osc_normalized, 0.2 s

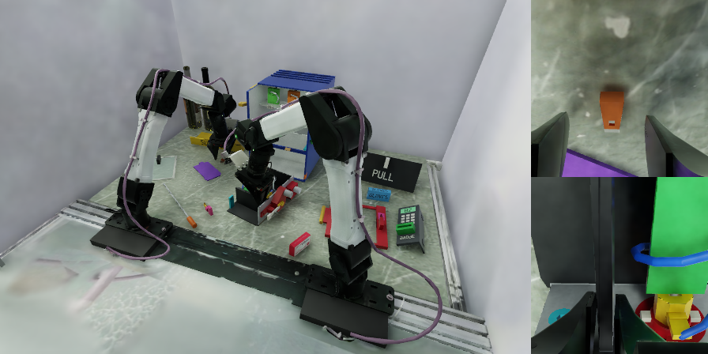R 191 -4 59, 7 25 -97, 97 -25 1, 8. L 432 255 22, 23 0 -97, 1 -100 0, 44. Camera -447 -266 627, 77 29 -58, 35 -94 0

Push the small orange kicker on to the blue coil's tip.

[0.000, 0.000, 0.000, 0.000, 0.000, 0.000, 1.00, -0.001, -0.001, -0.006, 0.000, 0.000, 0.000, -0.03]
